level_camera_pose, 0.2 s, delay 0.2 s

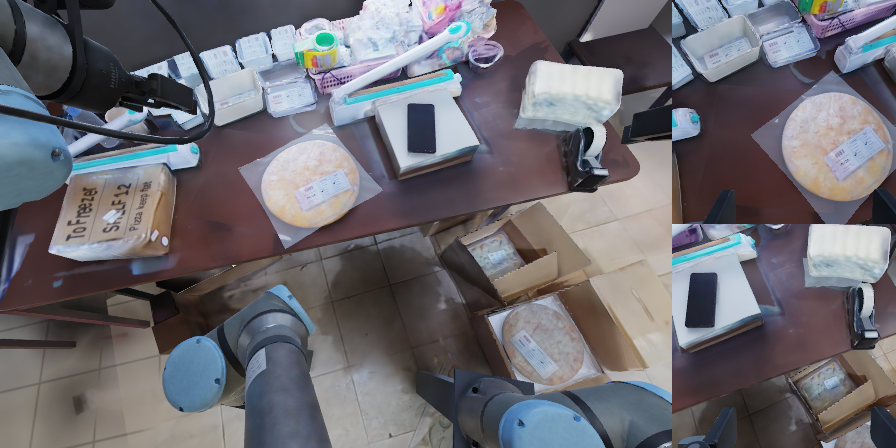R 374 326 239, 7 87 49, 99 0 -14, 88. L -288 326 346, 8 87 49, 99 -1 -15, 88. Camera 759, -8 92 39, 100 9 0
R594581310507587549599500486088 L428581336508587549599499485088

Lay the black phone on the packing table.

R590586316505589544599501487088
